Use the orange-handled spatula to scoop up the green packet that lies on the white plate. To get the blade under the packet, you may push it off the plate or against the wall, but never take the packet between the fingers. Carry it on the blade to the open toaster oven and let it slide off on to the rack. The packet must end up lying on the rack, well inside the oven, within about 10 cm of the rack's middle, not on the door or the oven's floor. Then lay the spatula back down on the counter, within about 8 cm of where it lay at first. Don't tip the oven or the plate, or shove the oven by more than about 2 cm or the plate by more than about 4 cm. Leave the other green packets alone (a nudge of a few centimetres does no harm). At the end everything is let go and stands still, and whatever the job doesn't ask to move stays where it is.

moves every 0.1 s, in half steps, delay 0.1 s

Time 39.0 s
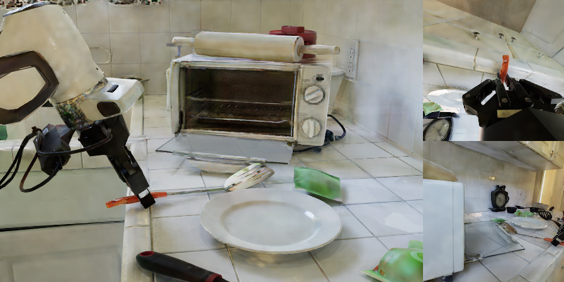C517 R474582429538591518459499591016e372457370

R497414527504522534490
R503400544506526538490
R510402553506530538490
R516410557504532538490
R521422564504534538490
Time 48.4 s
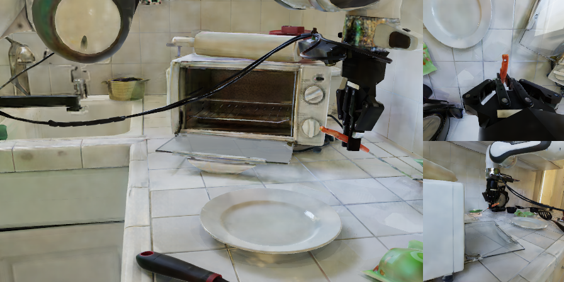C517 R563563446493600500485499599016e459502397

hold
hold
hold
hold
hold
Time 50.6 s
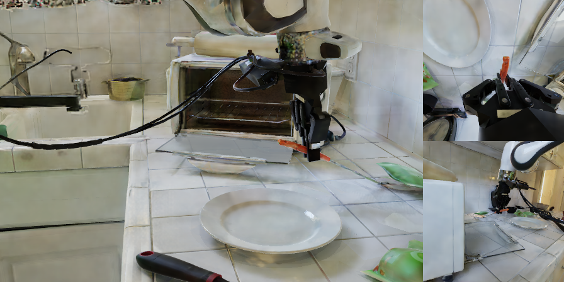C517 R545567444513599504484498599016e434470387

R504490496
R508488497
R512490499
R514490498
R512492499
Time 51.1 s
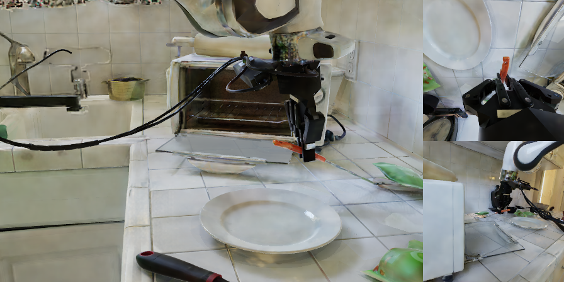C517 R544567443515599504484499599016e432469386

R510494501
R508496501
R506496503
R506498503
R506498503
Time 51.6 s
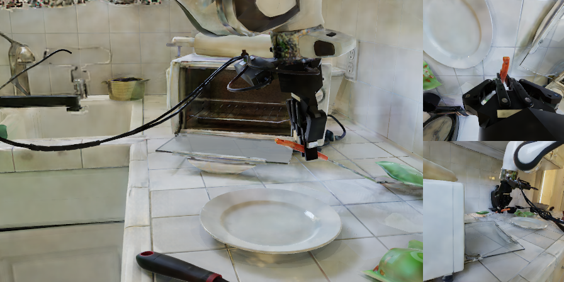C517 R545566443516599504484499599016e432469386

R504500504
R502502502
R502504502
R500506502
R500506502
R500504502
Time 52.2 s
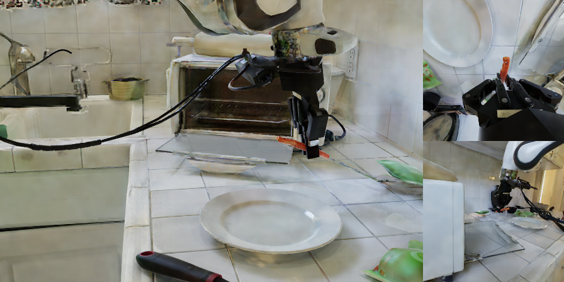C517 R545566443516599504485499599016e432469386

hold
hold
hold
hold
hold
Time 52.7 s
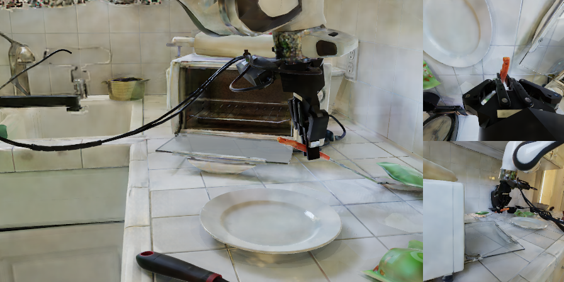C517 R545566443516599504484499599016e433469386

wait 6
R490512485501494494490
R483522472504488485490
R475532456506482481490
R463534442506476477490
R453524425504472483490
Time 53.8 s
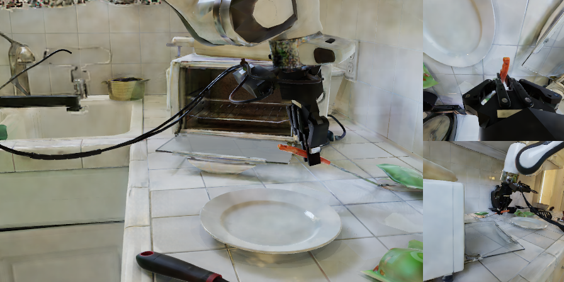C517 R546569442521598506480498598016e431468385

R444514416503468488490
R442504408503466494490
R442500408504464496490
R446496409504464496490
R450496415504464496490
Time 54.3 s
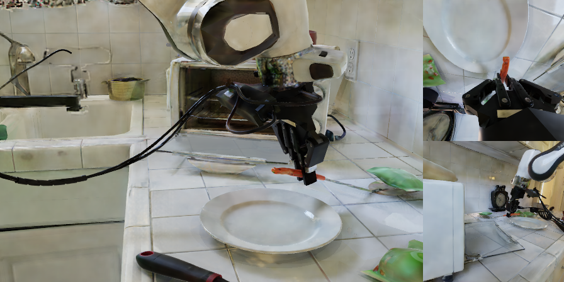C517 R540572428523597511461499592016e424464380

R461496440504474496490
R462492450502478498490
R461490458502482500490
R464490470502486500490
R460488468500490502490
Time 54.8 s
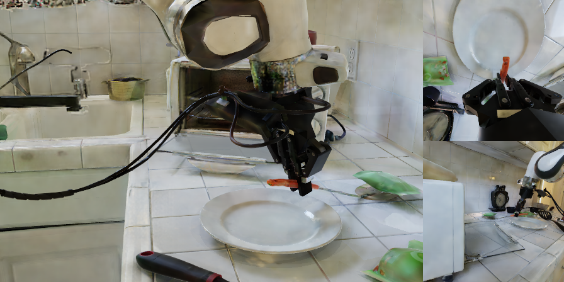C517 R536572417521597514448499585016e419461377

R460488470500492502490
R461486472500492504490
R465488478502494502490
R469490477502496502490
R470490479502496502490
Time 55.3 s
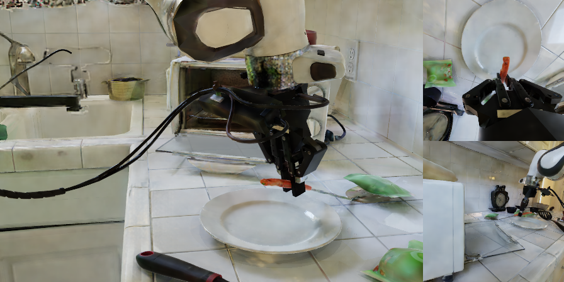C517 R533570414518597513444500583016e416460376

R469490477502496504490
R469490475500494504490
R469490477
R474492481
R478494484
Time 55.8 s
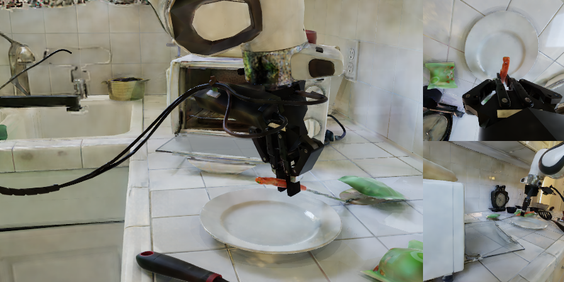C517 R530569412516598512443499582016e414459376

R480496486
R483496488
R483498488
R483498488
R485496490
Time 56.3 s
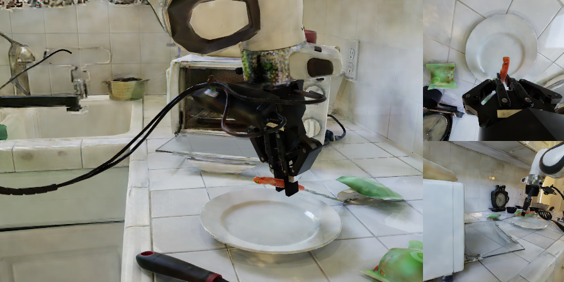C517 R529569411515598512442499582016e413459376

R489496493
R496496496
hold
R504500502
R506502503
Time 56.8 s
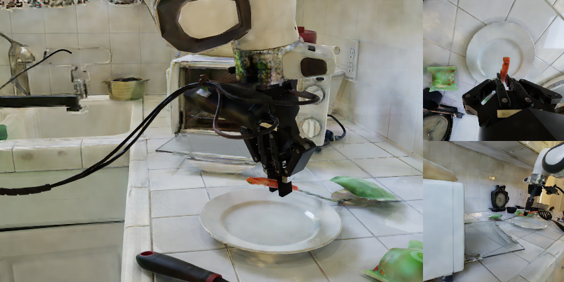C517 R527568410515598513442498581016e411458375

R508502503
R508502503
R506502503
R506502503
R506502501
R504504502
R504504502
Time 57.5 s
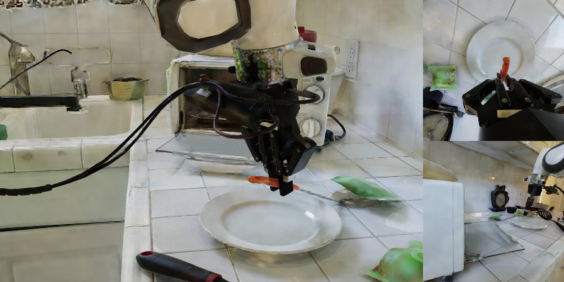C517 R527568410516598513442499581016e411458375

R502504502
hold
hold
hold
R500500502500500502514
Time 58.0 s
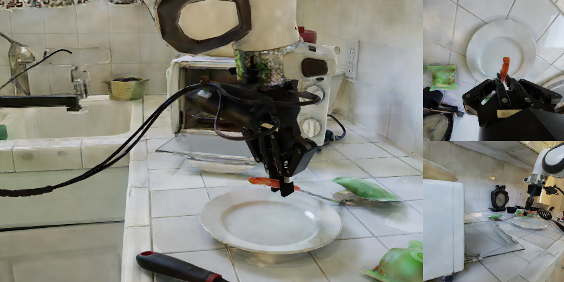C517 R528569410516598513442499581016e411458375

R500500502500500502515
R500500502500500502514
R500500502500500502506
hold
hold
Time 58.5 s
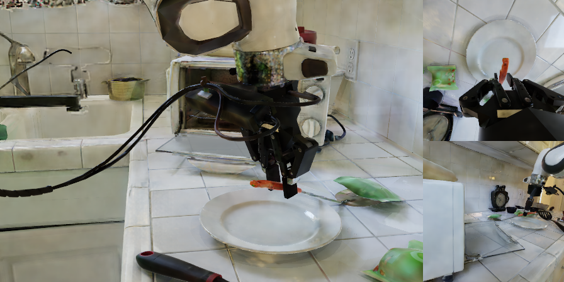C517 R528569410516598513442499581030e411458375

hold
hold
hold
hold
hold
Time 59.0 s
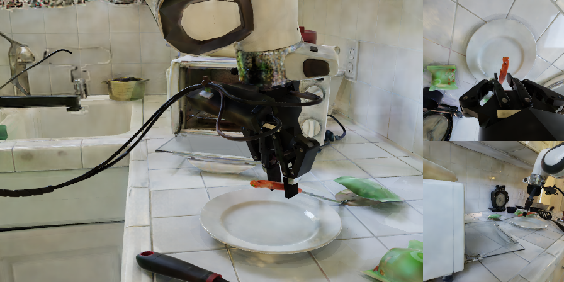C517 R528569410516598513442498581030e412458375

hold
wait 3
R513508507502500496500
R526516515501500494500
R539524522503500492500
R549528527503500490500
